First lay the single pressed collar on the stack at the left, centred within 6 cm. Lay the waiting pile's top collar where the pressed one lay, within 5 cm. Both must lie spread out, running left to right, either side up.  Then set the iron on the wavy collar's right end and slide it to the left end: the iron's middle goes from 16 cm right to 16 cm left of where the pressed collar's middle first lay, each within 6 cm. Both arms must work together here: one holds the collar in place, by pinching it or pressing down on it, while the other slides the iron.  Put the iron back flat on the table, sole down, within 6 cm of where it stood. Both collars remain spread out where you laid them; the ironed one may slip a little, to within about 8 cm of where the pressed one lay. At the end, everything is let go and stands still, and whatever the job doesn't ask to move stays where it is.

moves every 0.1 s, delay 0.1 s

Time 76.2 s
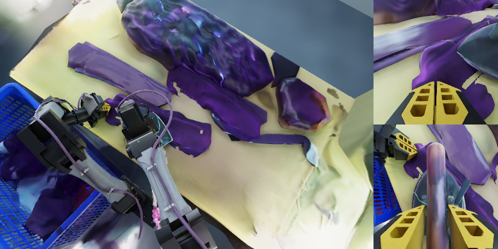C574 R456692302471585545584500554031 L421715327571553547554502416000

R496428500513498509490 L505512492494503503500
R495429501513498509490 L505511492494503503500
R495429501513498509490 L505511492494503503500
R501426498512498509490 L505511492494503503500
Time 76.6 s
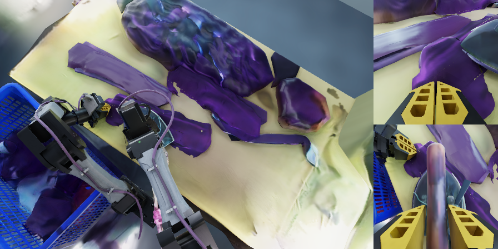C574 R456690301471585545584500554031 L421715326570553547554502416000

R513428493512499508490 L505509492494503502500
R524434488511500508490 L504506493494503502500
R533445485509501506490 L504505493495503502500
R527462488507501504490 L504505493495503502500
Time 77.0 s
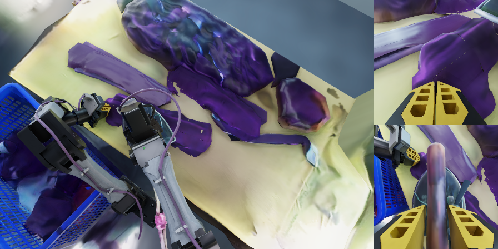C574 R460677298468581549584500554031 L421715326570554547554502416000

R528480484503501502490 L504503493495503502500
R528493481500501502490 L503500493495503502500
R531497476499501502490 L503498492495503502500
R523494481 L503498492495503502500
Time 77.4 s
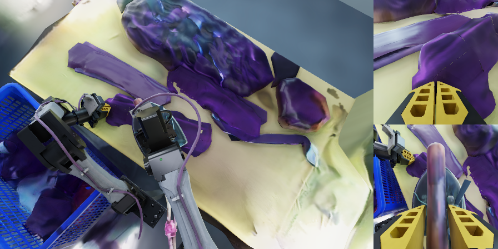C574 R472672294470580552586499551031 L421715326570554547554502416000

R524487483502501503490 L502495492495503502500
R524483484504501504490 L502493492495503502500
R527483482505501504490 L501490492495503502500
R520486485504500504490 L501490493495502502500
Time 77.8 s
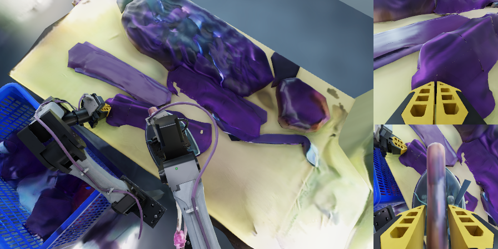C574 R484671286474582551589500546031 L421715326571554546554501416000

R522491484502500503490 L500488494496502502500
R524497482500500503490 L499485494497502502500
R528500478499500503490 L498483495497502503500
R521501481498499503490 L498483495497502503500
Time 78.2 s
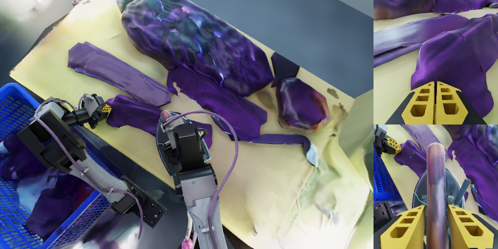C574 R493669282476581553590499543031 L421715325571554544554499416000

R522501481498499502490 L497481496498502503500
R521501481498499503490 L496478497499502503500
R525502478498499504490 L495475498500502503500
R518502481498498504490 L496475499501502503500
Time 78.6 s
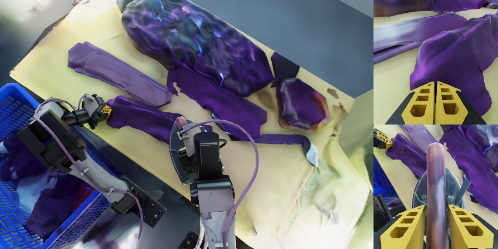C574 R505668276480582554593498538031 L422715323572556541553496415000

R519504480497498503490 L496473501502501503500
R519506479496498504490 L496470502503501502500
R523508476496498504490 L496468502503501502500
R516509480496497504490 L496468503504501503500
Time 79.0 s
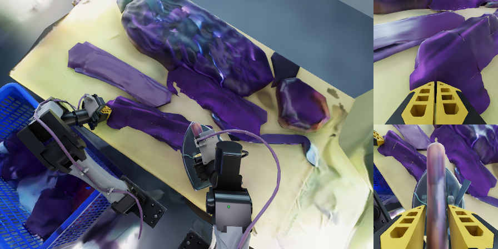C574 R516666270483582554594497533031 L422715322572557540552494415000

R516509479495497504490 L495466503504501503500
R516510478494497505490 L494464504505500503500
R520510476494497506490 L494461504505500503500
R514510480495497506490 L494462505506500502500
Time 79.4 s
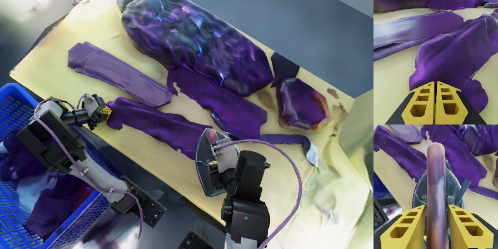C574 R527666265488583554596495529031 L422714322572558539551493414000

R514511478495496506490 L494461505506500502500
R513512478494495507490 L493461504506500502500
R517512475494496509490 L493460504506500502500
R509512479494496509490 L493461504506500502500
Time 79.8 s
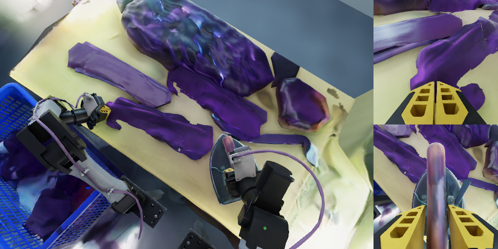C574 R537666260492584553597493525031 L422712322572558538551493414000

R509510479494496509490 L493460504506500503500
R509509480495495510490 L494460503506499503500
R514508478495495511490 L493459503506499503500
R508507483496495511490 L494461503506499502500
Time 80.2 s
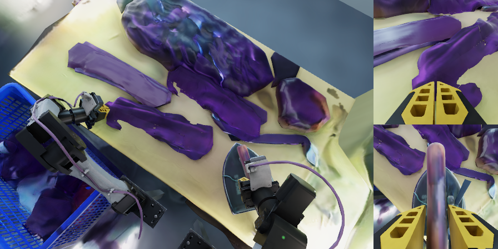C574 R547667253496586551597492521031 L421710322572558538551494414000

R510509485496495511490 L494462503505499502514
R511511487496494512490 L494463503505500502508
R516513486497494514490 L494462503505500502500
R509514491497494514490 L494463503506500502500
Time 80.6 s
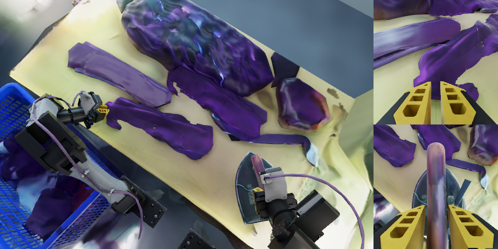C574 R557667245500587550598490518031 L421709322572558538551493414008

R509518491497494514490 L495465502506499502510
R507520491499493515490 L495466502506499502510
R510522491500493516490 L495466502506499502506
R506520492500494516490 L496466502505499502500
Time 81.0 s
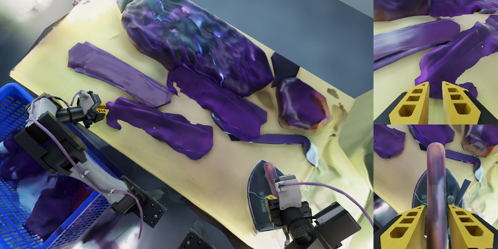C574 R566671240502588547598489517031 L420708322572558538551494414016

R503519495501493516490 L496467502505499502510
R498517500502492516490 L496470503505500502510
R497515502503493516490 L498479502504500501505
R495515502504494517490 L500490501
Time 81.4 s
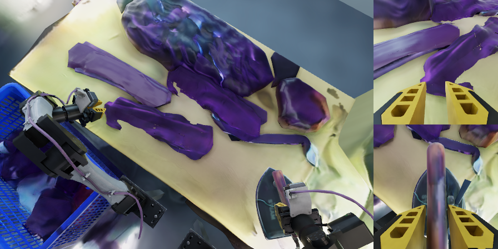C574 R574675235502590544598489518031 L419701323570559540551498414026

R492513504504494517490 L502498500
R490512505505494518490
R488512507505495518490
R487512507505495518490
